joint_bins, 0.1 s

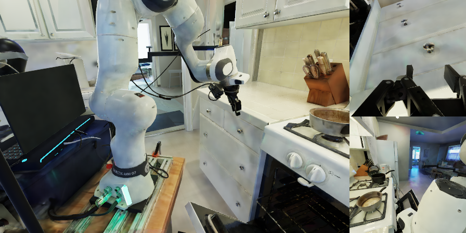R joints 67 8 -16 -132 -8 158 43, 381 460 12, 24 18 -95, -29 95 10, 45. Camera 294 -442 350, -25 89 -38, 97 25 -6

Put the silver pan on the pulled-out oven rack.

127 128 129 128 128 128 128 136
